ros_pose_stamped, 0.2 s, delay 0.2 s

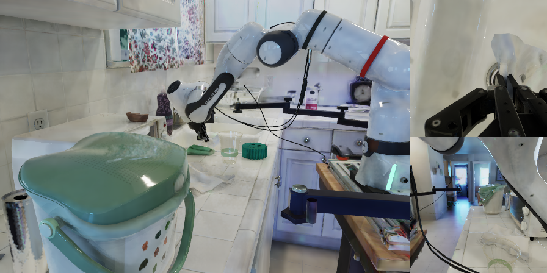R 569 -496 5, -33 -56 -76, -8 82 -57, 8. Camera 435 889 374, 10 -96 -25, -99 -10 0
pose: {position: {x: 0.5691, y: -0.4956, z: 0.0054}, orientation: {x: -0.012, y: -0.937, z: 0.302, w: 0.175}}
gripper: {position: 0.0084}

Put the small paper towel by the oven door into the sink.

pose: {position: {x: 0.5767, y: -0.5091, z: -0.0557}, orientation: {x: -0.005, y: -0.960, z: 0.244, w: 0.137}}
gripper: {position: 0.0003}
